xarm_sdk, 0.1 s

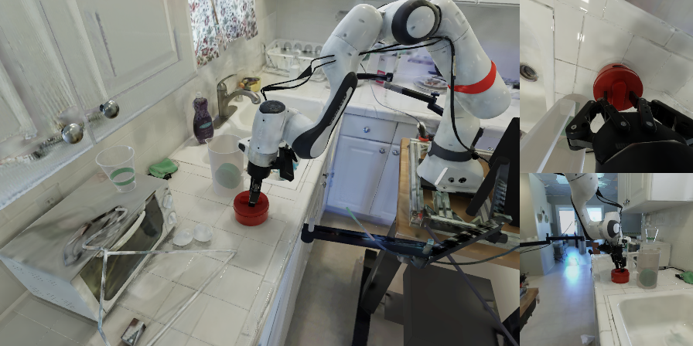R 595 341 73, 17 5 -98, -29 96 0, 54. Camera 321 1041 780, 26 -74 -62, -94 -33 0
arm.set_servo_cartesian([594.9, 341.1, 73.4, -179.8, 10.3, -163.1])
arm.set_gripper_position(527)

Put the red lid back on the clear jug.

arm.set_servo_cartesian([598.0, 342.5, 71.7, -179.8, 9.8, -163.1])
arm.set_gripper_position(128)
